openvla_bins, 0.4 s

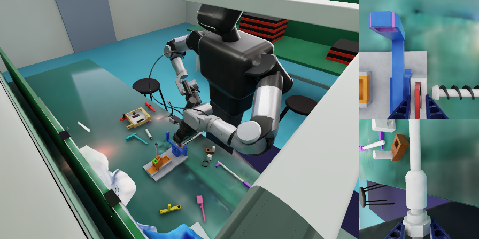R 162 56 1187, 33 92 -20, -40 32 86, 27. L -1 124 1045, -30 49 82, 73 -43 53, 18. Camera 871, 0 -76 -65

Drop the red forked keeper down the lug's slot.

128 128 128 128 128 128 0 128 128 128 127 130 126 0
